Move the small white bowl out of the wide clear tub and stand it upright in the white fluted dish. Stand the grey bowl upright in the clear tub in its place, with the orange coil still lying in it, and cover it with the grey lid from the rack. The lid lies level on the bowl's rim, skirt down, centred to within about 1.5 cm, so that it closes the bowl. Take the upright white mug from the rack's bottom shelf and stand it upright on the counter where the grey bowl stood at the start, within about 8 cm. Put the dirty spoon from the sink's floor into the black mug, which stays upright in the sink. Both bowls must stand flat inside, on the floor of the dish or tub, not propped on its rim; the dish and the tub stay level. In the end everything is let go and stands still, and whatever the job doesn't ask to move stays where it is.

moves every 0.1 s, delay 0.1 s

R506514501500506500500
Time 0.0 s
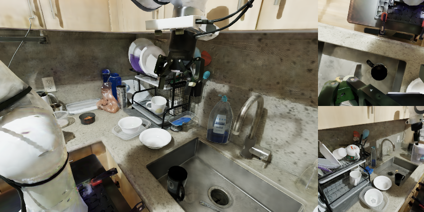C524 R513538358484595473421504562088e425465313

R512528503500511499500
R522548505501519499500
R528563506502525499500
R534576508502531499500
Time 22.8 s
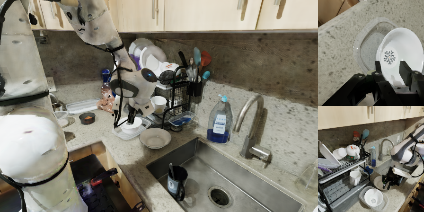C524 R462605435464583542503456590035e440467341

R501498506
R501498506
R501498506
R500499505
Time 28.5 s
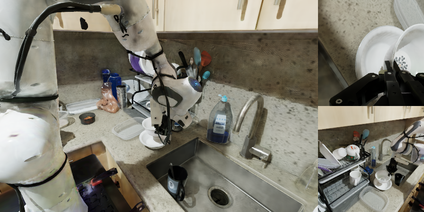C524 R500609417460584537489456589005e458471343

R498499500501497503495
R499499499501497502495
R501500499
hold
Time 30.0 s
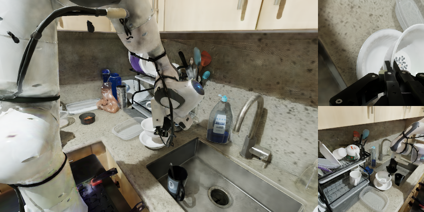C524 R499613416456583535486455588005e462473344

R506540502
R506532505502503499495
R506520507502503499495
R506511507502503498495
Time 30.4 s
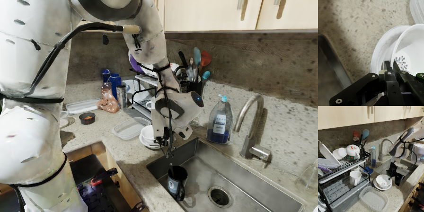C524 R499623415455582534486456588005e468477348

R505505506501503498495
R505503505501503498495
R504503505501503498495
R503503504501503498495
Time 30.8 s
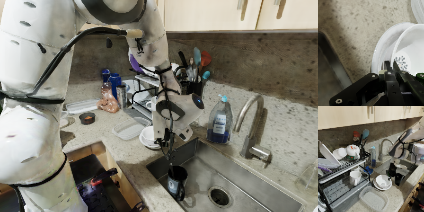C524 R500624415455582535486455588005e469478348

R502503503501502498495
R501503501
R499502500
R499501499
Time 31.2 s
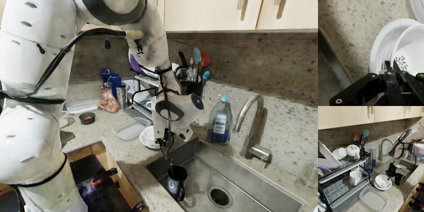C524 R501625416457582536487454588005e470478349

R498500499
R498500499
R498500499
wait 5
R499499499500500500514
R499499499500500500513
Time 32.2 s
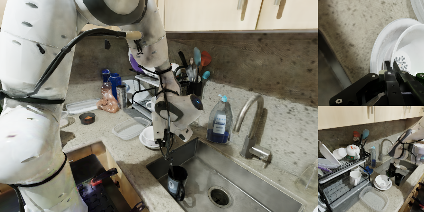C524 R500625416457583536487454588005e470478349

R499499499500500500512
R500499499
hold
hold
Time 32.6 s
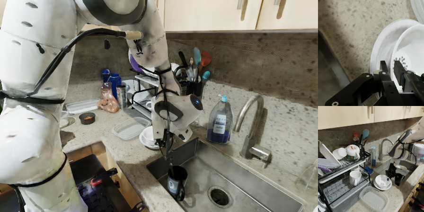C524 R500625416457583536487454588018e469478349

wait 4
R506489494
R512479490
R515460486
R514445483
R494438492498496500500
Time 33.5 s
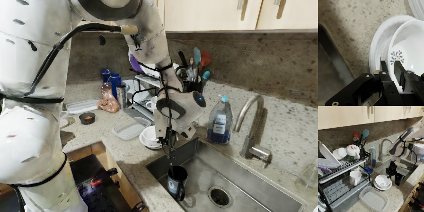C524 R505618415459583538487453587018e465475346

R475436503496493498500
R447456518494489495500
R426476529492487492500
R415493534491485490500
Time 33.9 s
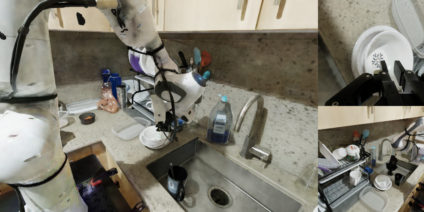C524 R492601422459585533475455586018e452469341

R415504535491485488500
R420507535492485487500
R424506536493485487500
R427505538493486487505
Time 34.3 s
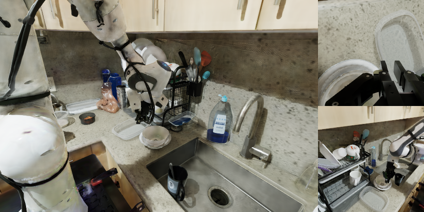C524 R465603434465591521456464582018e442467342

R427504540494486487505
R427505543494486487505
R426506546494486487500
R426507551495486488500
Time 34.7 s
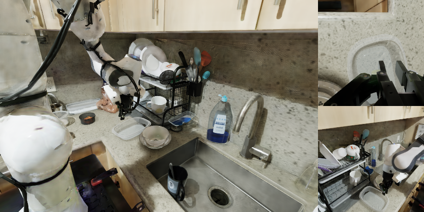C524 R444603442475596512440475576023e438468345

R425508555495486489500
R425510557495486490500
R425511559495487491500
R424512558494487491500
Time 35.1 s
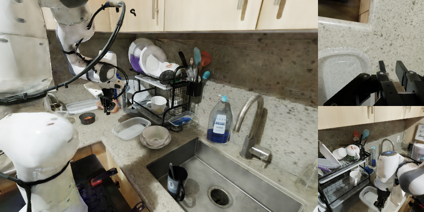C524 R420603455487599507426485565024e436471355

R425512557493487490500
R427512557492487489500
R428513558492487488500
R431514559492488487505
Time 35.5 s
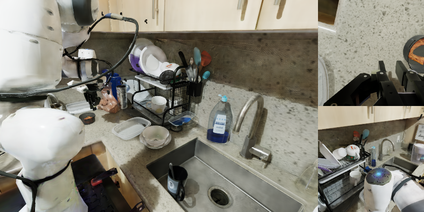C524 R391603469497600501414497551024e431481371

R432515560493488487505
R442516556494490488500
R452516551495492488500
R462516546496494489500
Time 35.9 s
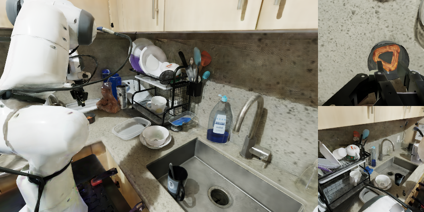C524 R372604480505600497408506539029e423492383

R468514543496495490500
R483512534497498492500
R495511526498500494500
R506511519498501495500
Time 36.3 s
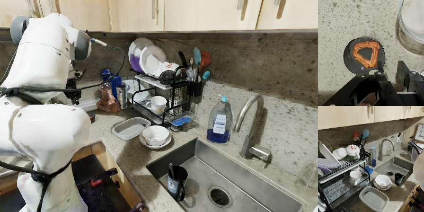C524 R361605487511599496407511534029e415503390

R512509514499501496500
R513507511499501496500
R512507509499500496500
R508505508499500497500
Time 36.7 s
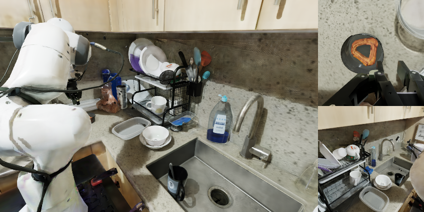C524 R363607488513599494407514534029e414507392

R504502507
R501499506
R499497503
R498497501
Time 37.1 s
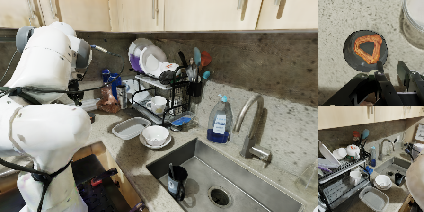C524 R364608490514599494407515535029e413510394

R499498499
hold
hold
R501500499
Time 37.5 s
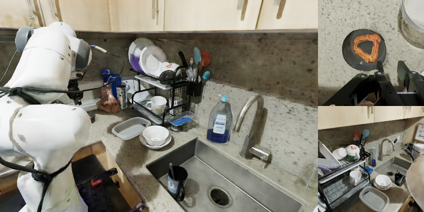C524 R364608490514599494407515534029e413510394

R501500499
R501500499
R501500499
R501500498
R501500498
R501500499
R502512499
R503524500
R503540501
R502553504
R501554506
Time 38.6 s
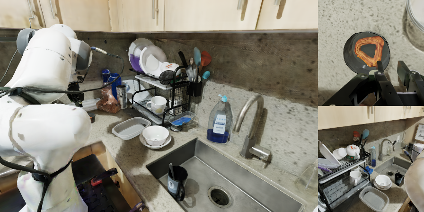C524 R366618489515598492408517534029e413513395

R500549506
R498537506503501501500
R497528506503501501500
R496516506504501501500
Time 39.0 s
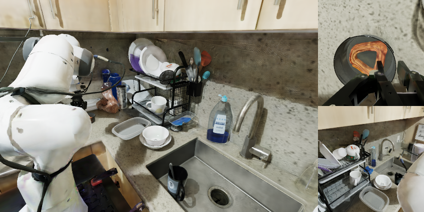C524 R368629489516598491407518533029e413518397

R495508506504501501500
R494503506504501501500
R494502506503501501500
R495502505503501501500
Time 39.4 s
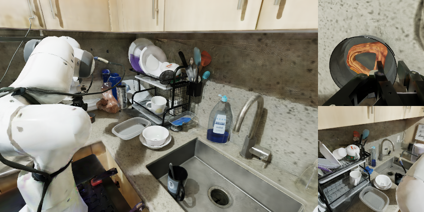C524 R368630489516598492407517533029e413519398

R495502505503502501500
R496502504503502501500
R498502502
R499502501
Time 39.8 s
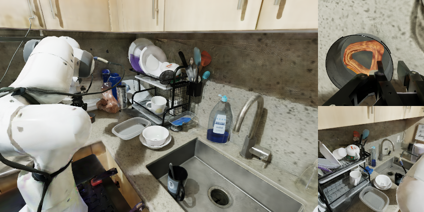C524 R366631491514599495407515534029e412519398

hold
hold
hold
hold
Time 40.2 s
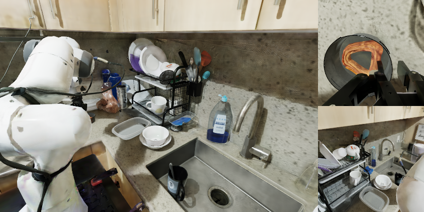C524 R366631491514599495408515535029e412519398

R500499499499500500471
R500499499499500500471
R500499499499500500474
R500499500499500500483
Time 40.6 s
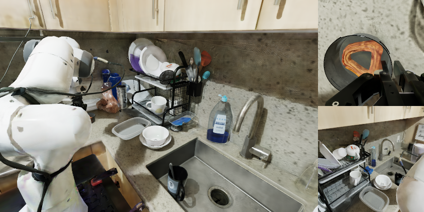C524 R366631491514599495408515535008e412519398

R500499500499500500492
hold
hold
hold
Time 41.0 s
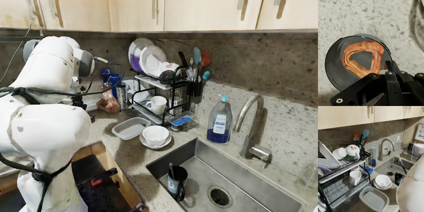C524 R367631491514599495408515535003e412518397

R500487499
R500474499
R504455497499498500497
R508439493499496500497
R531447479499486500497
R553461465498477501497
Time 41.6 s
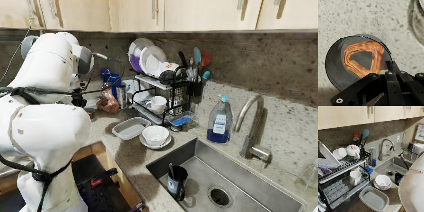C524 R370617492516599497406516530003e416510394

R573480452497471501497
R584491447498468501497
R587496443500466501497
R585496440501465501497
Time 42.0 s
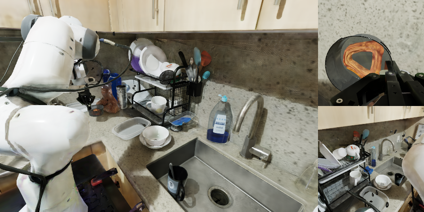C524 R390615484516599498401516505003e426497388

R582495438501464500497
R580493438501464500497
R578492440502464500497
R578492441502464500497
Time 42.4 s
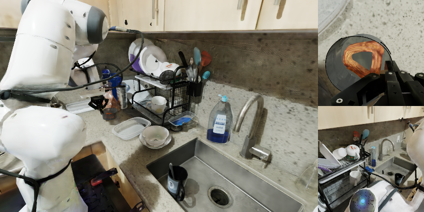C524 R416616472515599503405515472003e438485377

R577492443502464500497
R576493445502465500497
R566493450502468500497
R556493455503472500497
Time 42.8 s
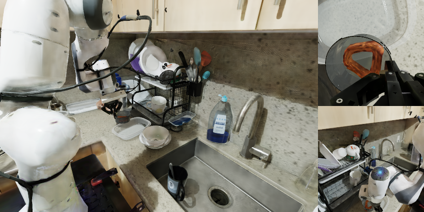C524 R444616458513599507422514439003e445477364

R541492463503477500497
R531492469502481501497
R516492479502487501497
R505492486502492501497
